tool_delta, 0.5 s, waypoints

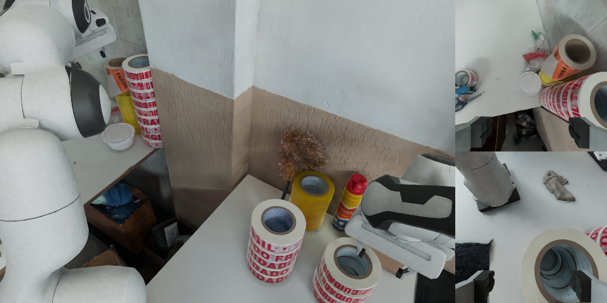R 363 654 350, -17 96 -23, -80 0 60, 77. L -443 404 914, -6 96 27, 72 -15 68, 77. Camera 873, 0 66 75, 100 0 0

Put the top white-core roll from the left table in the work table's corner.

R500500500500500500501 L517573518496497506501
